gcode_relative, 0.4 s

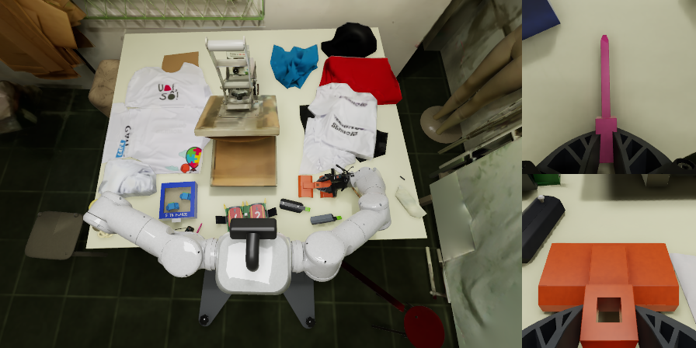R 362 -311 37, 0 81 -59, 100 0 0, 32. L 87 322 14, 29 -11 -95, -36 -93 0, 13. Camera -15 -31 1343, 32 2 -95, 2 -100 -1

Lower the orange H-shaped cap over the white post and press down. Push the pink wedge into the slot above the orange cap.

T1 G91 G1 X-18.8 Y39.5 Z64.0 A-0.2 B0.3 C0.0 S0.0
T2 G91 G1 X-0.9 Y-0.1 Z75.3 A-1.8 B-1.4 C-7.1 S0.0
